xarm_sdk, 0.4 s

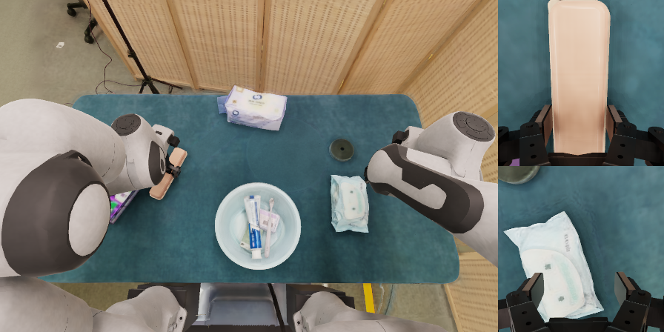R 373 -402 151, 0 0 -100, -31 -95 0, 65. L 439 276 20, 1 0 -100, -36 -93 -1, 47. Camera 139 -24 858, 37 1 -93, 3 -100 0
right.set_servo_cartesian([373.3, -401.8, 151.3, -179.8, 0.2, -18.2])
right.set_gripper_position(647)
left.set_servo_cartesian([439.0, 275.6, 19.6, -179.6, -0.4, -21.0])
left.set_gripper_position(474)

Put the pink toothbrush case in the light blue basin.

right.set_servo_cartesian([373.4, -401.7, 151.4, -179.8, 0.3, -18.2])
left.set_servo_cartesian([437.6, 273.6, 35.5, -179.9, 0.1, -20.9])
left.set_gripper_position(72)
